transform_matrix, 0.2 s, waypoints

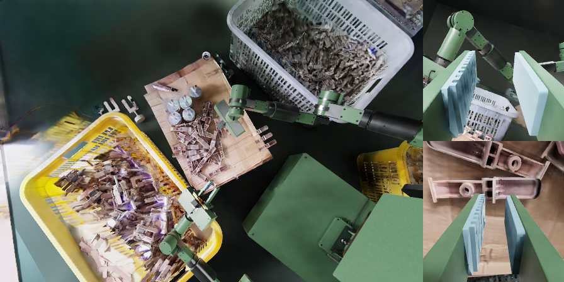R 584 -108 365, 11 -5 -99, 94 -32 12, 16. L 467 150 534, 1 -90 44, -92 16 35, 28. Camera 512 103 1309, 8 -11 -99, -80 -60 0
right matrix: 0.326 0.939 0.107 0.584 0.945 -0.322 -0.053 -0.108 -0.015 0.119 -0.993 0.365; gripper: 0.016
left matrix: 0.381 -0.924 0.012 0.467 0.415 0.159 -0.896 0.150 0.826 0.347 0.444 0.534; gripper: 0.028

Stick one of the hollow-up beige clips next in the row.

right matrix: 0.328 0.939 0.107 0.584 0.945 -0.324 -0.046 -0.109 -0.009 0.116 -0.993 0.363; gripper: 0.015
left matrix: 0.381 -0.924 0.012 0.467 0.414 0.159 -0.896 0.150 0.826 0.347 0.444 0.534
